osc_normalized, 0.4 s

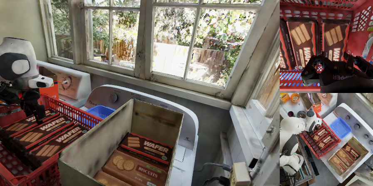R 325 275 81, 0 0 -100, -26 96 0, 77. Camera 240 -392 482, 70 60 -38, 68 -73 11

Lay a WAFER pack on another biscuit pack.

[0.011, -0.031, 0.340, 0.002, -0.005, -0.018, 0.18]
